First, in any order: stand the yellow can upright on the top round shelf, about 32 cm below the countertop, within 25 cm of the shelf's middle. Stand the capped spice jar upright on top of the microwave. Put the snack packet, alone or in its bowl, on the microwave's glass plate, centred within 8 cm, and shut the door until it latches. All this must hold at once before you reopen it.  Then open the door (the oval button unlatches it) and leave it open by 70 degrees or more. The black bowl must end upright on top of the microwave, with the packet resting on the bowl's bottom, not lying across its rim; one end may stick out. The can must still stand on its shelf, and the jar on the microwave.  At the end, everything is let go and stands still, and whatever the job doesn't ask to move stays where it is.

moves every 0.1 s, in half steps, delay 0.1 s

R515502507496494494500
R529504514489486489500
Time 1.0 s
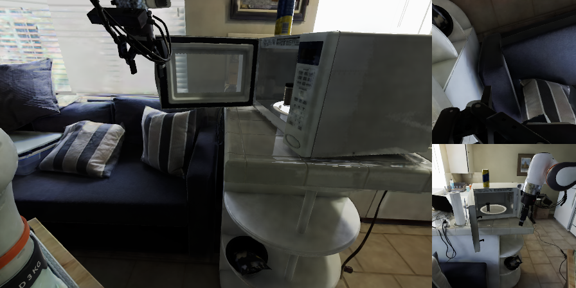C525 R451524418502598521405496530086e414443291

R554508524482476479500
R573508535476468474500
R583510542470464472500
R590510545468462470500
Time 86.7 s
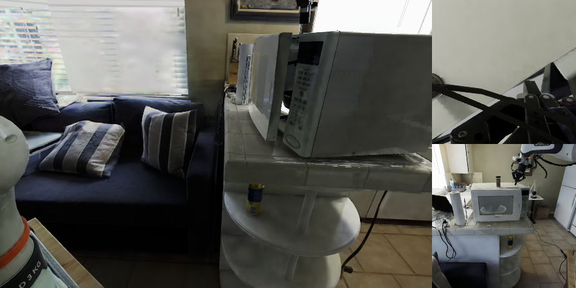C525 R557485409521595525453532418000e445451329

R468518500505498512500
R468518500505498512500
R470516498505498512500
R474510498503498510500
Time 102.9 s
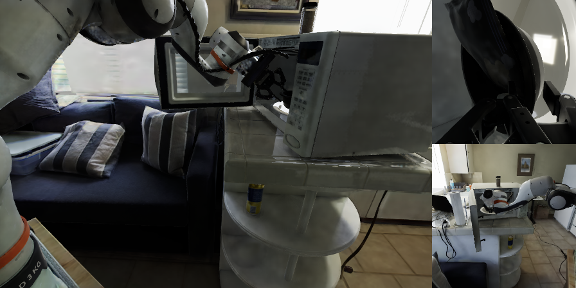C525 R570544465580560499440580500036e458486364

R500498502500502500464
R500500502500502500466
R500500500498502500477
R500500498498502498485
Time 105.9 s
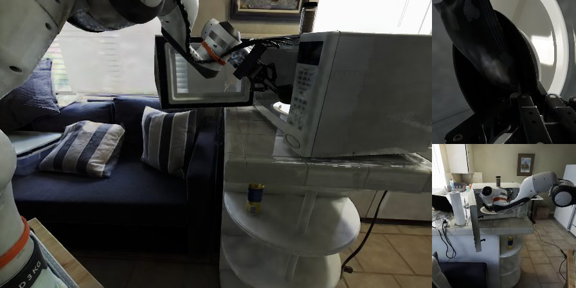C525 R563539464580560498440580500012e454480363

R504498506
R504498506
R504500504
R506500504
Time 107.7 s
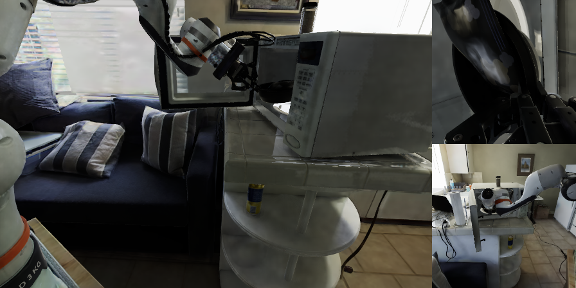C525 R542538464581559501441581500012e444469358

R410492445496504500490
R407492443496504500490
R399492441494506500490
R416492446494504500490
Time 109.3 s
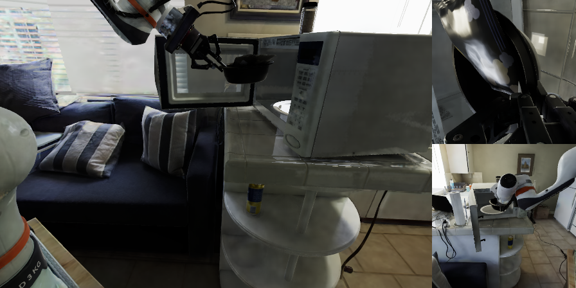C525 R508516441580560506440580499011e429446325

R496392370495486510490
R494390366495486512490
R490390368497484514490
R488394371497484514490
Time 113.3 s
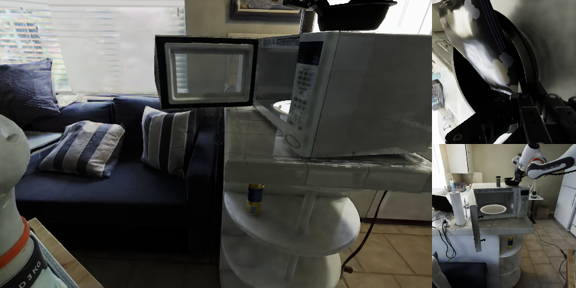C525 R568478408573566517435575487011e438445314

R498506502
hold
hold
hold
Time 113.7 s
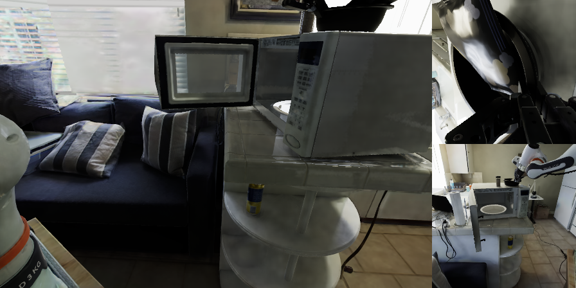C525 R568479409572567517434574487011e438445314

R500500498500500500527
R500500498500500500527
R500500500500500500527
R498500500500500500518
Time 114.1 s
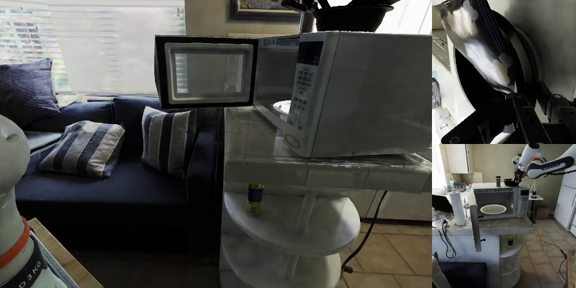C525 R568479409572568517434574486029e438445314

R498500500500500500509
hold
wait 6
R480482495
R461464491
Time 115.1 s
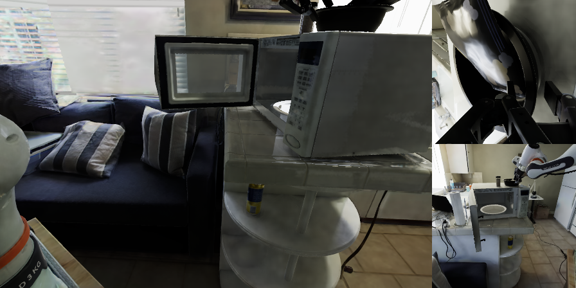C525 R568479409572567518434574486038e437445314

R434432481500500500516
R414406472500502500516
R405386465500502500540
R403378463502502500536
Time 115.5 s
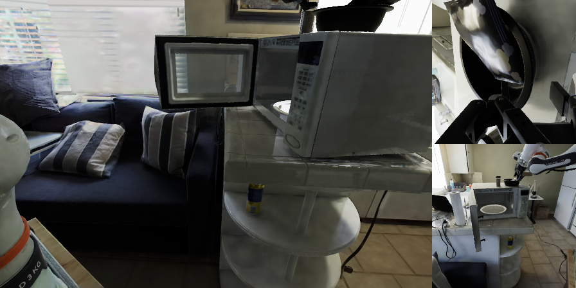C525 R560470409571568518434573485052e435444310

R434414469502504498532
R462454477500504498526
R489488485498504498516
R501506492498504498506
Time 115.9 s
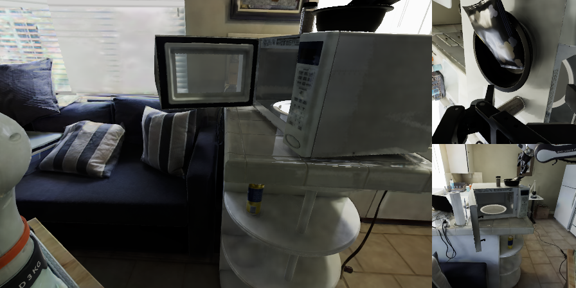C525 R550456405571568520433573486083e432443302

R504508496
R502508496
R502508496
R500506498
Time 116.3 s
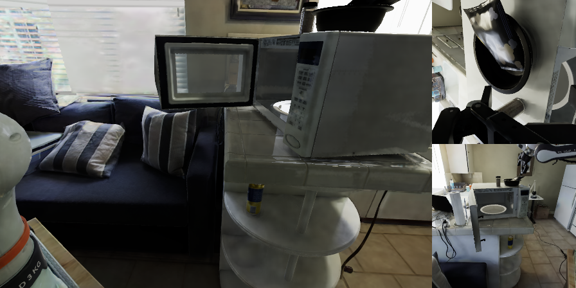C525 R550456405571568518434574486086e432443302

R500504498
hold
hold
hold
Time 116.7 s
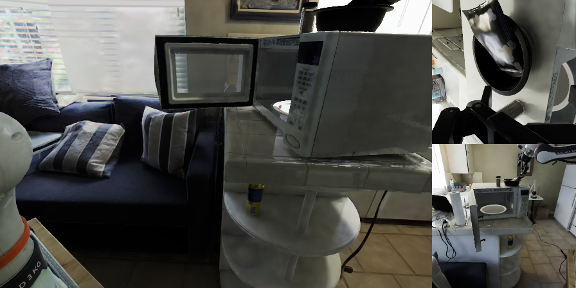C525 R550457405572567518434574487086e432443302

hold
hold
hold
hold
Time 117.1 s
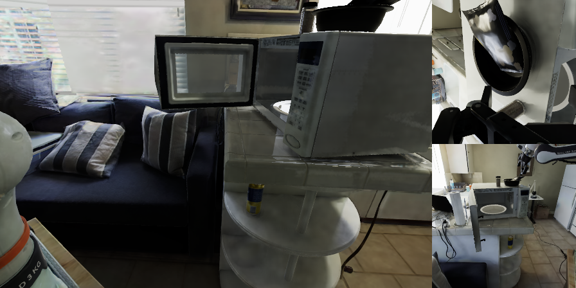C525 R550457405572567517434574487086e432443302

hold
hold
hold
hold
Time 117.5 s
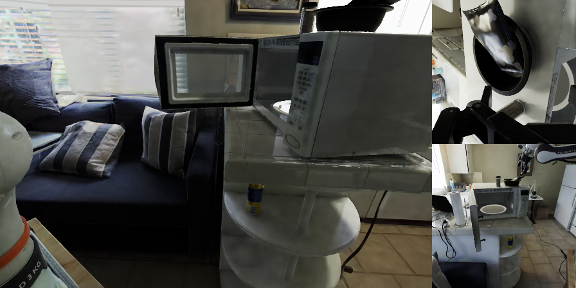C525 R550457404572567518434574487086e432443301

hold
hold
hold
hold
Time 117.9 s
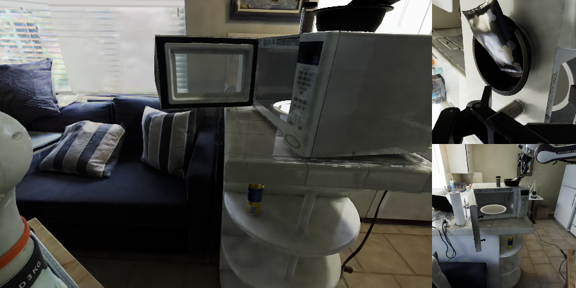C525 R550457404572567518434574487086e432443301

done
